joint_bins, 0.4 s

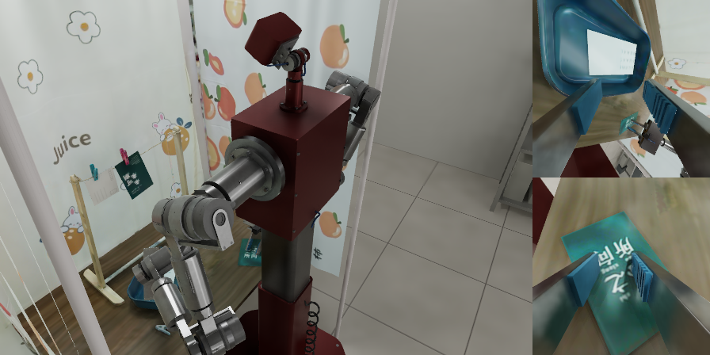R joints 103 -108 96 60 21 -76 79, 228 -135 18, -2 63 -77, 100 5 1, 36. L joints -66 -81 113 -121 -18 58 -60, 336 218 147, 45 -51 -74, 48 -56 68, 46. Camera -437 756 1142, 46 -68 -58, -83 -56 0

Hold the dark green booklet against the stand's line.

112 131 105 148 117 124 138 123 128 128 128 128 128 128 128 160
